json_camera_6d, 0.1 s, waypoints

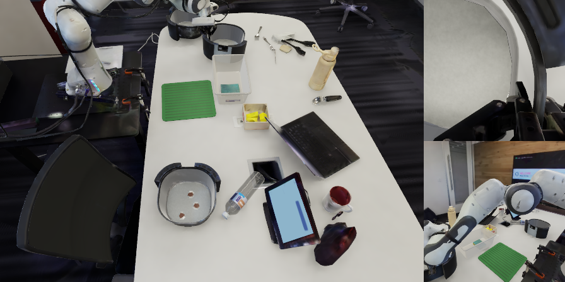R -20 -668 1685, 14 59 80, -97 -6 22, 6. Camera 1120, 0 -55 -83
{"arm": {"position": [-0.020, -0.668, 1.685], "rotation": [-0.181, 0.808, -0.561, -0.973, -0.065, 0.220], "gripper": 0.006}}

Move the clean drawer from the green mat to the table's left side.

{"arm": {"position": [-0.019, -0.675, 1.700], "rotation": [-0.148, 0.824, -0.547, -0.975, -0.028, 0.222], "gripper": 0.000}}
